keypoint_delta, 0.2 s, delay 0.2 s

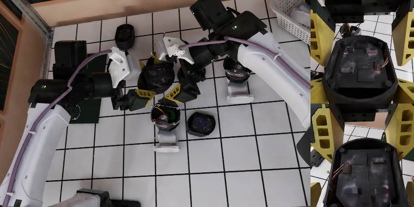R -106 628 326, -87 43 -26, -27 3 96, 92. L -146 621 317, 83 50 23, 27 0 -96, 60. Camera 877, -19 91 38, 98 20 0

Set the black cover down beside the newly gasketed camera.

R498492499499501498496494506 L500500500495500519506500481
